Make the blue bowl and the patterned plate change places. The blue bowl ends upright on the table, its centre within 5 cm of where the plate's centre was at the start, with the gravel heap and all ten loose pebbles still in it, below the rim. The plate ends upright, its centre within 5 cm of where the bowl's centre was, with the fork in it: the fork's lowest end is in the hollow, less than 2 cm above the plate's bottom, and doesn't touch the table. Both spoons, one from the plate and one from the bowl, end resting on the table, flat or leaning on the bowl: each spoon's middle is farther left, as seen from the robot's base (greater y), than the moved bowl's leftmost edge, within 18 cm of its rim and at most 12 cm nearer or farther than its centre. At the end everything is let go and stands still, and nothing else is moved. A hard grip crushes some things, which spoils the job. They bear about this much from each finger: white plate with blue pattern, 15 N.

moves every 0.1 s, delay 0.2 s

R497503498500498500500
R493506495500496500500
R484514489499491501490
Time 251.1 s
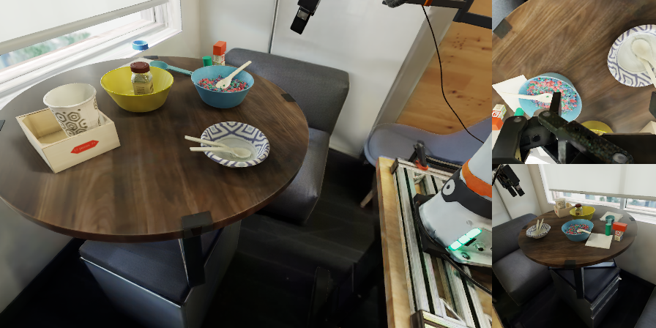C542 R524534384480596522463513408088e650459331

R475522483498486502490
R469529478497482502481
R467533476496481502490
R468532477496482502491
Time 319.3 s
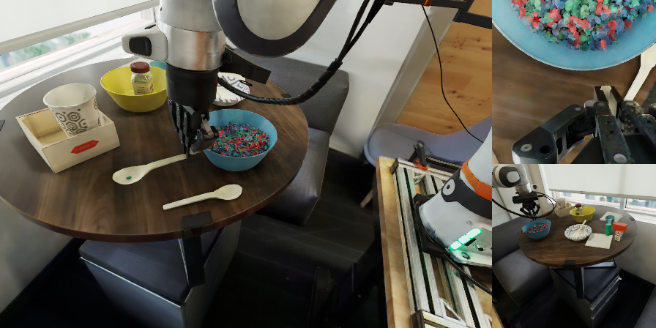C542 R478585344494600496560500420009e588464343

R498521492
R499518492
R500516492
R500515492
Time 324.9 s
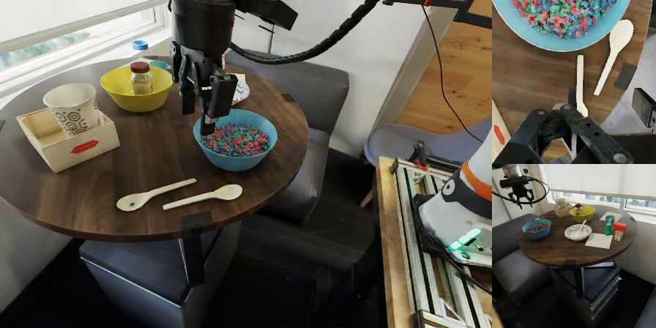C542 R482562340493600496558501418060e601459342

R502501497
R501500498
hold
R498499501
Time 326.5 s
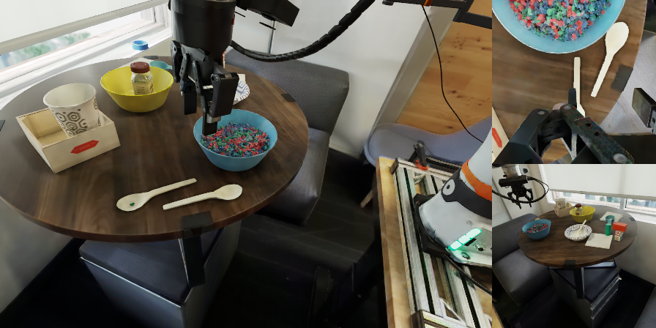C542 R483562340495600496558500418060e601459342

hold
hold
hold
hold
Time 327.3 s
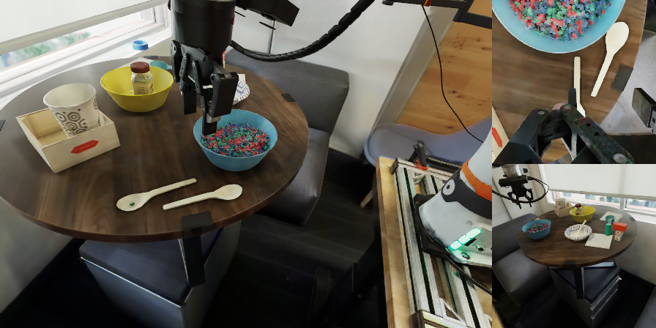C542 R483562340495600496558500418060e601459342

hold
hold
hold
hold
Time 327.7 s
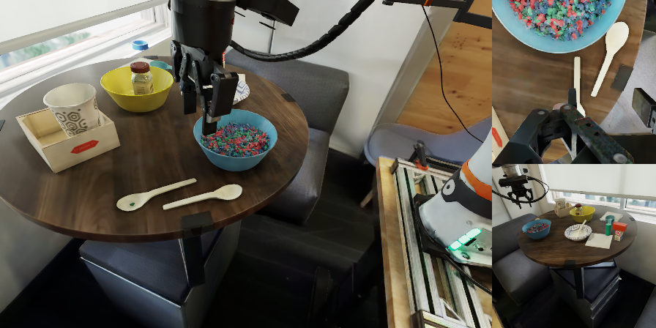C542 R483562340495600496558500418060e601459342

done
